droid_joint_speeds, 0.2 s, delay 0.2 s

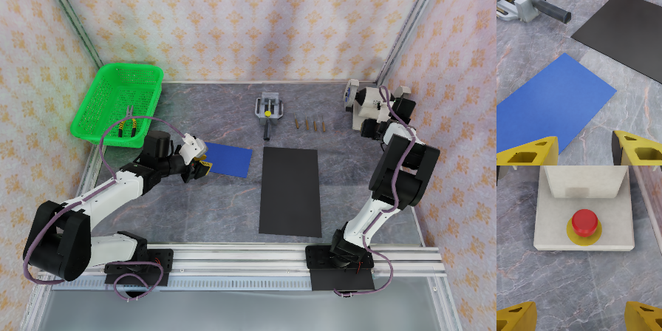R joints -26 102 64 -13 -9 -12, 418 -484 97, 62 -14 -77, -21 -98 0, 50. L joints -18 71 34 -2 32 23, 277 101 140, 41 -73 -54, -87 -50 1, 30. Camera -187 -30 928, 49 0 -87, -2 -100 -1

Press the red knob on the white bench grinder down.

done
